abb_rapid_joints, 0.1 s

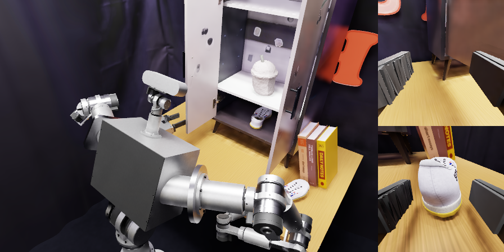R joints -49 71 12 -97 130 -111 -68, 578 -291 44, 93 -28 -23, -29 -96 0, 72. L joints 64 38 -35 -98 84 64 -139, 659 347 166, 94 -33 8, -33 -94 0, 72. Base. Camera -314 -572 1033, 62 54 -56, 66 -75 0
T_ROB_R: MoveAbsJ [-49.0,70.6,12.0,-97.2,130.3,-111.0,-67.9], vmax, fine, tool0;
T_ROB_R: g_MoveTo 72.0;
T_ROB_L: MoveAbsJ [64.2,37.6,-35.0,-98.3,84.4,63.5,-139.1], vmax, fine, tool0;
T_ROB_L: g_MoveTo 71.6;
Set_base [0.0,0.0,0.0];

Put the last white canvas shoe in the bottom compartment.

T_ROB_R: MoveAbsJ [-48.4,69.4,12.9,-96.3,131.6,-108.9,-67.0], vmax, fine, tool0;
T_ROB_L: g_MoveTo 72.0;
